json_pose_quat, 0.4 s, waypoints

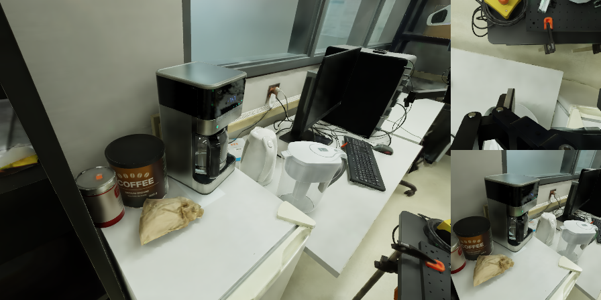R 282 -154 374, -22 6 -97, -1 100 6, 88. Camera 430 520 523, 46 -70 -55, -80 -59 8
{"arm": {"position": [0.282, -0.154, 0.374], "rotation": [0.110, 0.008, -0.993, -0.029], "gripper": 0.088}}

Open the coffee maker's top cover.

{"arm": {"position": [0.314, -0.141, 0.374], "rotation": [0.074, -0.028, -0.993, -0.082]}}
